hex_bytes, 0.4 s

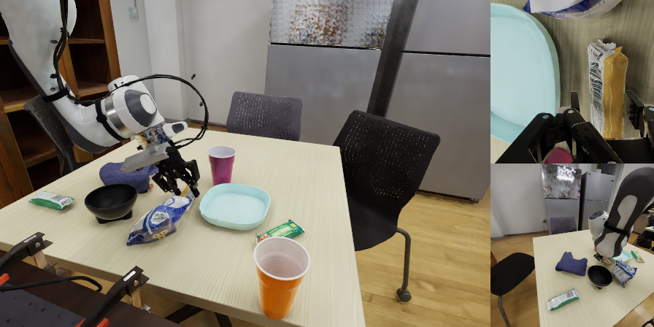R -147 413 638, 44 89 -8, -88 45 17, 50. Camera 436, 2 43 90, 100 -4 0

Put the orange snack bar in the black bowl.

8018088007FB807806E2F
